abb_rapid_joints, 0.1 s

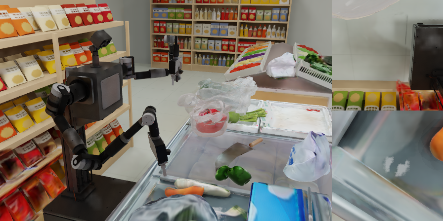R joints 154 -61 -106 -78 46 126 -21, 633 -421 110, 13 12 -98, 58 -82 -2, 82. L joints -1 49 -45 -109 -111 133 -76, 424 430 292, -3 2 -100, -1 -100 -2, 82. Torso joints 492. Base. Camera 1083 -1661 877, -31 89 -34, 94 33 0
T_ROB_R: MoveAbsJ [154.0,-60.5,-105.7,-77.8,46.1,126.1,-20.6], vmax, fine, tool0;
T_ROB_R: g_MoveTo 81.9;
T_ROB_L: MoveAbsJ [-0.6,48.9,-44.6,-109.4,-110.9,132.9,-76.4], vmax, fine, tool0;
T_ROB_L: g_MoveTo 81.8;
Set_torso [492.0];
Set_base [0.0,0.0,0.0];

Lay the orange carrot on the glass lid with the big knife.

T_ROB_R: MoveAbsJ [157.2,-59.4,-108.4,-72.4,47.9,121.9,-27.3], vmax, fine, tool0;
